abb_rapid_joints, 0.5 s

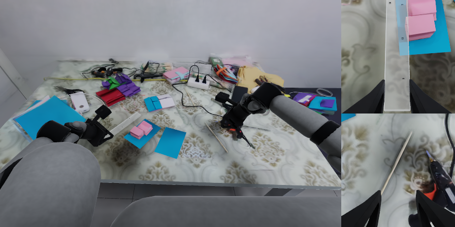R joints -23 42 -30 -106 7 61 -42, 540 -180 99, 24 29 -93, 76 -64 -1, 43. L joints 15 60 8 -117 21 36 -40, 492 316 79, 48 -39 -79, -65 -76 -2, 29. Torso joints 667. Base. Camera 63 60 643, 70 0 -72, 0 -100 1
T_ROB_R: MoveAbsJ [-22.5,42.0,-30.4,-105.7,7.2,60.9,-41.5], vmax, fine, tool0;
T_ROB_R: g_MoveTo 42.9;
T_ROB_L: MoveAbsJ [14.7,59.7,8.5,-117.5,21.0,36.3,-40.1], vmax, fine, tool0;
T_ROB_L: g_MoveTo 29.0;
Set_torso [667.2];
Set_base [0.0,0.0,0.0];

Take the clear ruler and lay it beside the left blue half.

T_ROB_R: MoveAbsJ [-22.6,41.7,-30.3,-105.3,7.5,61.4,-41.1], vmax, fine, tool0;
T_ROB_R: g_MoveTo 44.5;
T_ROB_L: MoveAbsJ [15.8,55.0,11.4,-112.5,23.0,39.2,-34.4], vmax, fine, tool0;
T_ROB_L: g_MoveTo 14.9;
